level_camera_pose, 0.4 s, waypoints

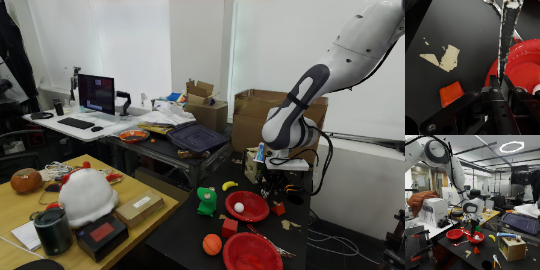R 274 497 618, -2 98 -21, -100 -2 0, 9. Camera 610, 1 37 93, 100 -2 0
R568624404498598479400498500009

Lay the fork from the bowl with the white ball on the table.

R606629419495600496404494472000
